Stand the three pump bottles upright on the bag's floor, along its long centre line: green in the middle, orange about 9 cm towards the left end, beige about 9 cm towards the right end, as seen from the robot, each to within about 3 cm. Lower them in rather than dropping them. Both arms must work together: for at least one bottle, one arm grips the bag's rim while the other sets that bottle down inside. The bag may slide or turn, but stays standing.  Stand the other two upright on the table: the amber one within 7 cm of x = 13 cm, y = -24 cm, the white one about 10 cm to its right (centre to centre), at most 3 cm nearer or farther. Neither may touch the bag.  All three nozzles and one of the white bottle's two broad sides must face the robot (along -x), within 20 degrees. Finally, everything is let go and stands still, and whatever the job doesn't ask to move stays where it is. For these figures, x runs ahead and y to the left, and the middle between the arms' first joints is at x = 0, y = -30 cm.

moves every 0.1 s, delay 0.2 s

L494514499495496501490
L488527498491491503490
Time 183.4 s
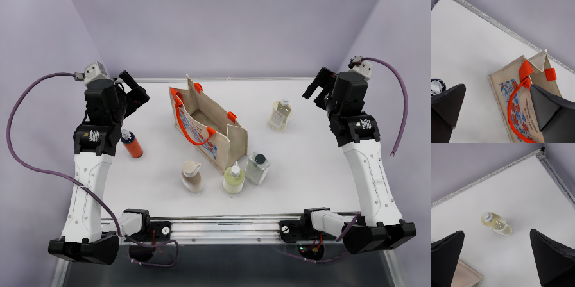C560 R584650380523536591590527467086 L432647375487536592585457529086

L479549497483484505485
L472566497477479507491
L467575495474476509494
L465578493473474511500
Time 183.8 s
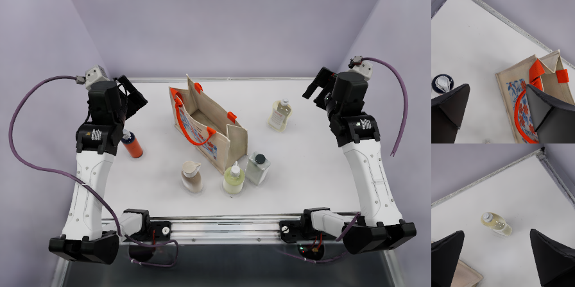C560 R584650380523536591590527467086 L428656375477545586583463542070

L466571490475475512500
L467563490477476512500
L471551490481480511500
L474541490485483510500
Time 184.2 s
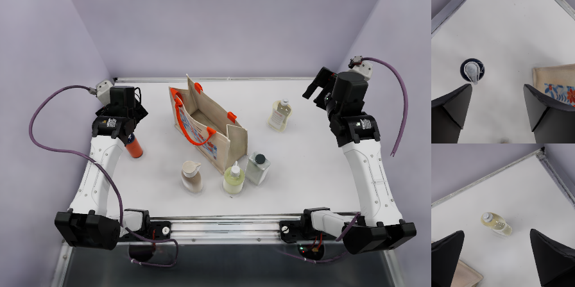C560 R584650380523536591590527467086 L420679374456563564574486565069

L481525490490488508500
L487512491495492506500
L490503493498494505500
L492501493498495504500
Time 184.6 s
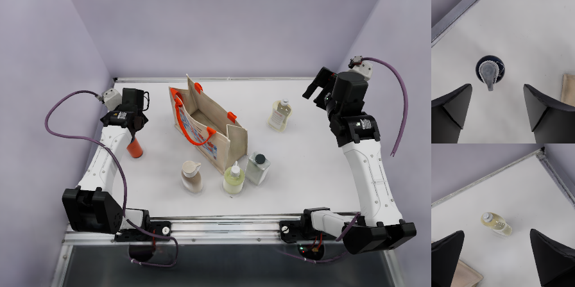C560 R584650380523536591590527467086 L416689373446567551568499573069

L493502494498496503500
L494502494498497503500
L495502495498498503500
L496502496498498502500
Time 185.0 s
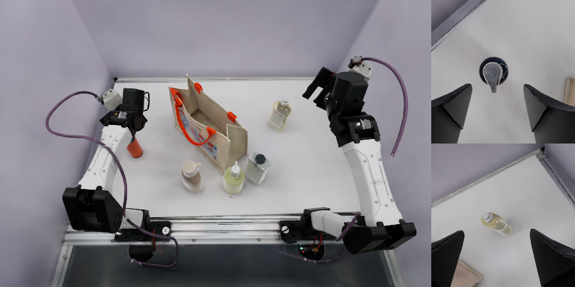C560 R584650380523536591590527467086 L415689373443566550566500575069

L498502497
L499501499
hold
hold
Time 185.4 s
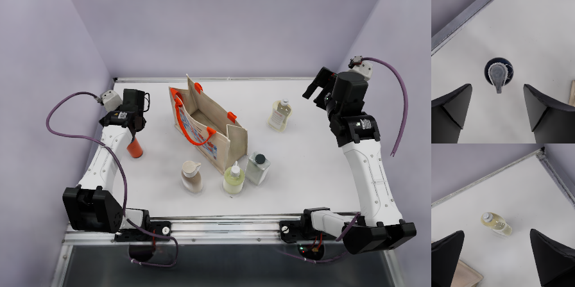C560 R584650380523536591590527467086 L414689371441565548564502576069

hold
hold
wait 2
R486503502499494498487 L498509503
R472506503498488497487 L494519505
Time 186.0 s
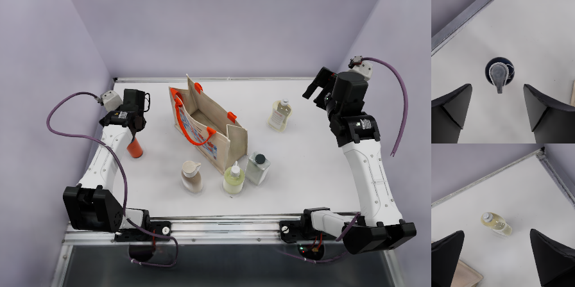C560 R584650380523536591590527467086 L414690371441566547564503576069

R451510506497480494477 L490528508
R433514509497473492486 L487530512
R422517511497468491480 L488524516503502499500
R419516512498466491489 L491520519504503499500
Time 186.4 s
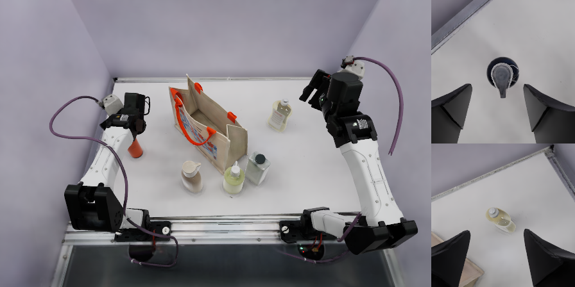C560 R574652380511538592595523479061 L411697371439566544563506578069

R418513512500466492492 L495511516504503499500
R417511512501465493500 L499504513504503499500
R415507511503465494500 L501500510504503498478
R414502511505465496500 L501499507503503498478
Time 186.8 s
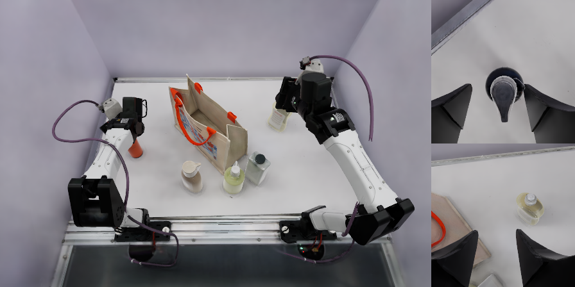C560 R550661383484545588598514510051 L408702374439566545563505578069

R413497510507465498500 L501500505502503498483
R413493510508465499500 L501501504502502498500
R418492508508467500500 L501501503
R422493507509468501500 L501500502
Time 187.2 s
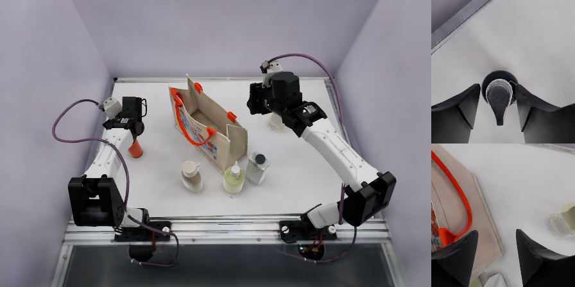C560 R526669386460550577591510541051 L408702375440566546564503577047

R434492504509473502500 L500499501501501500460
R444491502509476502500 L500498501501501500460
R462485502508484503500 L500492498499500500462
R475480502508489504500 L500486497498500500468
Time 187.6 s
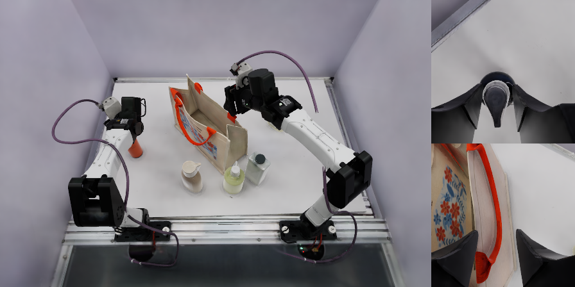C560 R508674388442551564577508563051 L409701376441565549565501576033

R485478501507494504500 L501476498498500500468
R488478501507496504500 L500467498499500500468
R489479501506497504500 L499468502
R490480501506497504500 L498472505504499501490
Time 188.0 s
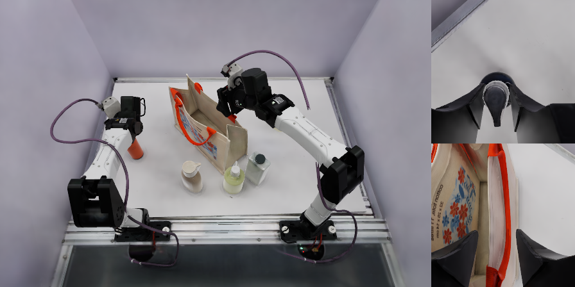C560 R504674389438550561573507568051 L409700374443568546566504575033

R491483501505497504500 L497480505504498502490
R494489501503498502500 L497483505503498502490
R497496500 L497482506504498502490
L497481508505498502490
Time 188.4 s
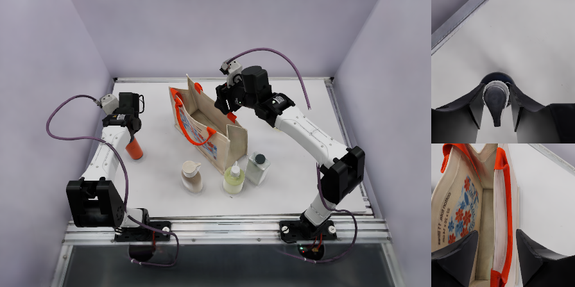C560 R502669389435545561571506571051 L409698373443569545566505575033

R500503500 L497483508506498502490
R501505500 L497488506505498502490
R501505500 L497495502502498502490
R501504500 L497496501
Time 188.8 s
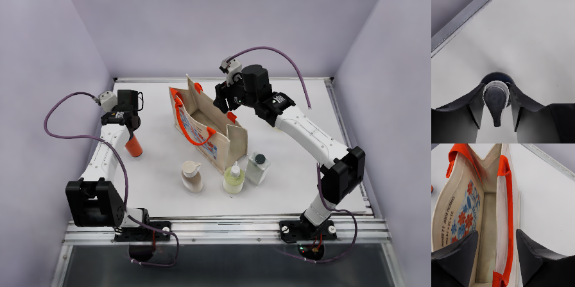C560 R501668389434543562570506571051 L409694375443567547566503575033

R501504500 L498497502
R501503500 L499497502
R502502500 L500499502
R502502499
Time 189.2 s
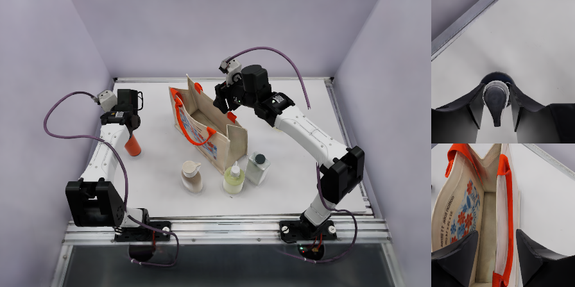C560 R501669389434544561570506571051 L408693375441566547565503576033

R501501499
R502501499
R501501499
hold
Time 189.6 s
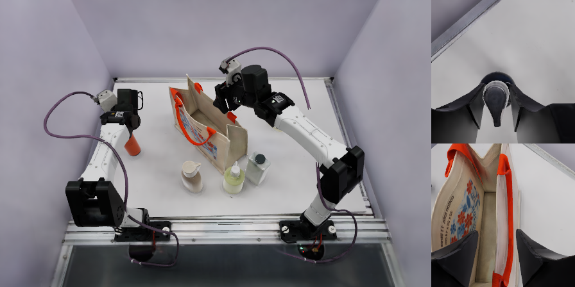C560 R501669389434544561570506571051 L408694375441566547564503577033

hold
hold
hold
hold
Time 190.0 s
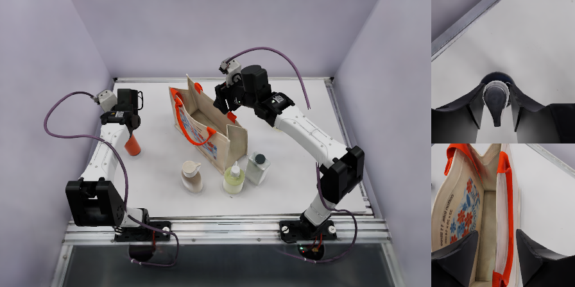C560 R501669389435545561570506571051 L408693375441566547564503577033

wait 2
R499512499 L507488501500504500490
R498525498 L514475502500508500490
R498535498 L525456504500514501490
R498535497 L534446503499520501490
R498514499504500503500 L540442500497523502490
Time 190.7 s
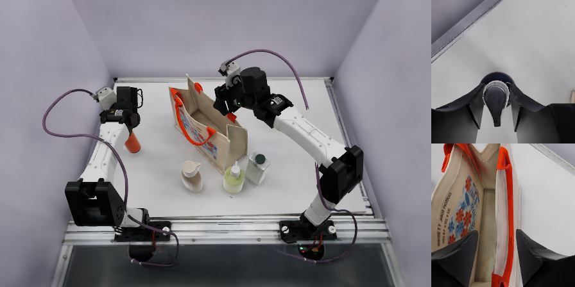C560 R501677388435548559570507571051 L410686378442563551566500575033

R497498501506500504500 L541443497495525503490
R498490501505500504472 L540448495493525504490
R500491500504501503472 L539454495493526505490
R500492499503501503479 L538459494493525507490
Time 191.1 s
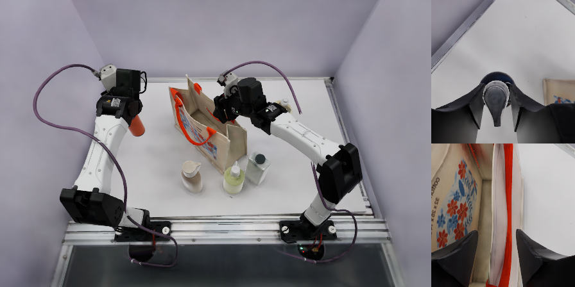C560 R500682388435548559570507571044 L422663381453557567580497560033

R500492499503501503500 L537461494494525508490
R501493498502500502478 L536461496496524509490
R501492498502500502478 L535461497497523510490
R501494499501500501485 L535462498500522512490
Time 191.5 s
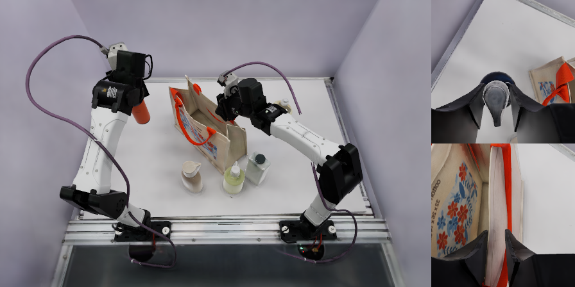C560 R500682388434546560570506571016 L433645382464553577591501542033

R500497499500500501494 L537463500501522513490
R507498507500500501494 L541464502504522513490
R514498514500500501494 L544462505507522513490
R522497521 L554469511510522508490
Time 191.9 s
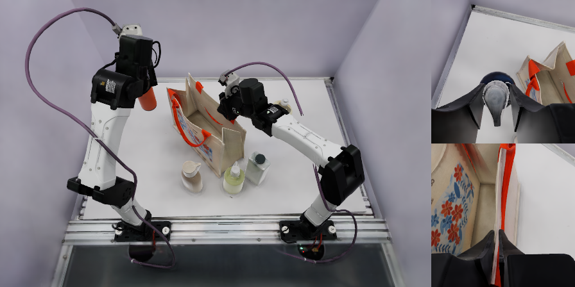C560 R501681388435545561570505571008 L445630383477545586597506523033

R526496525 L563475515511522503490
R525497526 L566491519508519498490
R522499523 L567498524506518494490
R512500517501497498494 L560503523505515492490
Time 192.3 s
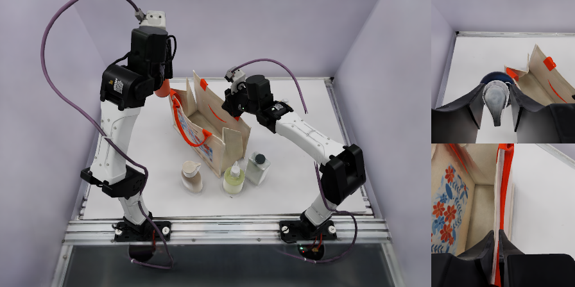C560 R507680393435544562572508569008 L461623386492537593599510504033

R506501512500497498494 L553505520503514491490
R501504508500497498494 L537500513504511492490
R501506508 L525496508503508493490
R500507507 L518496505503506495490
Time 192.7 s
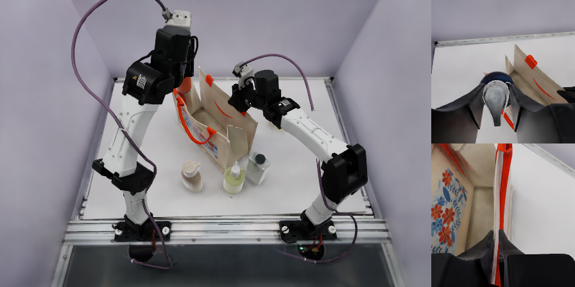C560 R511678396434542562571507570007 L475626391503536593600507495033

R500507507 L513494502503505495490
R500507506 L512493501503505495490
R501506504 L512493501503505495490
R501504501 L510493500502505496490
